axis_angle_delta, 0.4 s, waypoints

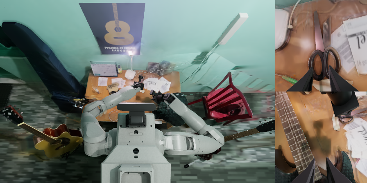R 405 -157 161, 26 51 -82, 89 -46 0, 21. L 589 -36 49, 52 -14 -84, -27 -96 -1, 29. Camera -29 4 1445, 36 -1 -93, 1 -100 2

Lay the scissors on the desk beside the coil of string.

right position: -0.2 0.3 -0.1; rotation: 0.26 -0.70 0.67 0.4; gripper: 2.2
left position: 1.0 -0.6 -3.2; rotation: -0.62 0.36 0.70 0.9; gripper: 3.0
